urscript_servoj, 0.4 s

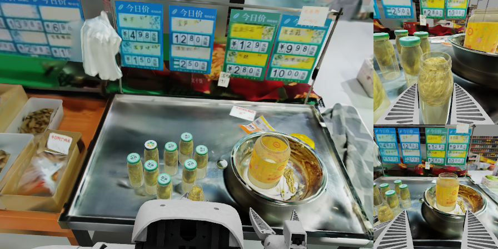R joints -129 4 9 -163 4 -17 7, 334 -258 270, 92 1 -38, 1 -100 2, 119. L joints 79 0 24 -112 10 20 3, 483 -30 83, 86 -30 -41, -33 -94 0, 71. Camera -142 1 1055, 73 2 -68, 6 -100 3
servoj([-2.2474, 0.0622, 0.1514, -2.8474, 0.0765, -0.2943, 0.1155]) # right
rq_move(2) # right
servoj([1.3728, 0.0002, 0.4258, -1.9580, 0.1811, 0.3473, 0.0449]) # left
rq_move(103) # left

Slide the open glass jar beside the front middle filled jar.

servoj([1.3431, -0.0329, 0.4273, -1.9847, 0.1890, 0.4101, 0.0698]) # left
rq_move(117) # left
